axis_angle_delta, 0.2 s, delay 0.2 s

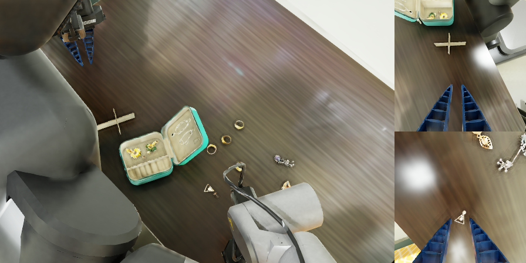R 242 -272 19, 1 0 -100, 93 -36 1, 30. L 224 268 104, -18 -47 -86, -94 34 0, 15. Camera 32 -357 955, 28 35 -89, 78 -62 0

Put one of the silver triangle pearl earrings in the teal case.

right position: -0.1 0.0 -0.8; rotation: -0.59 0.73 -0.36 0.1; gripper: 2.4
left position: 0.0 0.0 0.0; rotation: 0.61 0.35 0.71 0.1; gripper: 1.6
